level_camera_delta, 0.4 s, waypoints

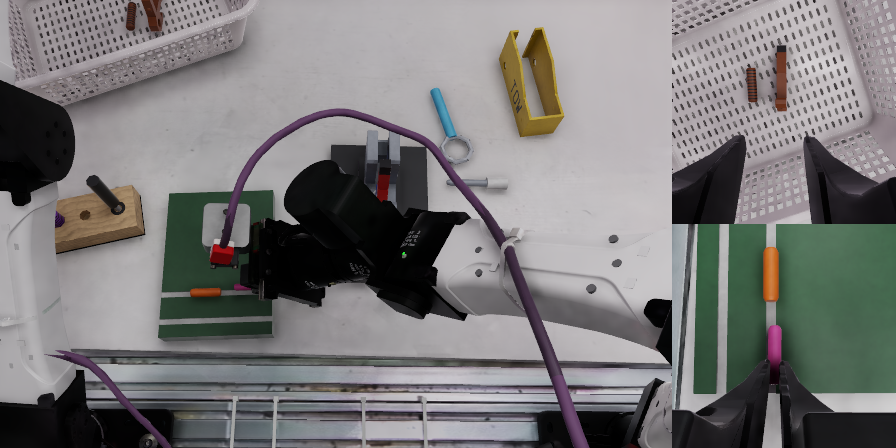R -93 638 172, -82 57 -1, -2 -1 100, 7. L -261 485 564, -2 79 62, 100 1 2, 38. Camera 690, -1 93 36, 100 1 0

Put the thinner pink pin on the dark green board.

R499508498500498499493 L500500500500500500499
